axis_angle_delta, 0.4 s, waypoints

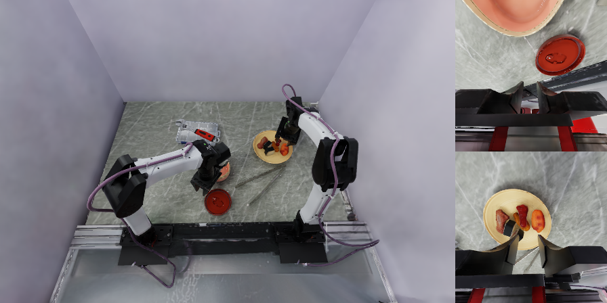R 401 -285 87, 33 -9 -94, -41 -91 -6, 45. L 160 91 83, -2 3 -100, -56 -83 -2, 30. Camera -122 8 857, 52 -3 -85, -2 -100 2

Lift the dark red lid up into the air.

right position: 2.9 0.1 0.7; rotation: 0.30 -0.01 0.95 12.3; gripper: 4.0
left position: -0.1 -0.4 0.3; rotation: -0.68 -0.32 0.66 1.5
